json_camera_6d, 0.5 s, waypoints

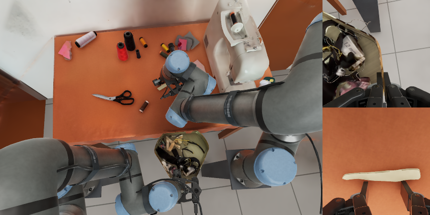R 15 -131 945, -13 8 99, -87 46 -16, 48. L 82 329 826, 26 25 93, 0 97 -26, 4. Camera 864, 0 -32 -95
{"right": {"position": [0.015, -0.131, 0.945], "rotation": [0.469, 0.883, -0.013, -0.874, 0.461, -0.155], "gripper": 0.048}, "left": {"position": [0.082, 0.329, 0.826], "rotation": [0.966, -0.064, -0.252, -0.003, 0.966, -0.257], "gripper": 0.004}}

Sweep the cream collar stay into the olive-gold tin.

{"right": {"position": [0.050, -0.048, 0.916], "rotation": [0.326, 0.943, -0.062, -0.942, 0.318, -0.110], "gripper": 0.048}, "left": {"position": [0.082, 0.329, 0.826], "rotation": [0.965, -0.065, -0.253, -0.002, 0.967, -0.254], "gripper": 0.000}}
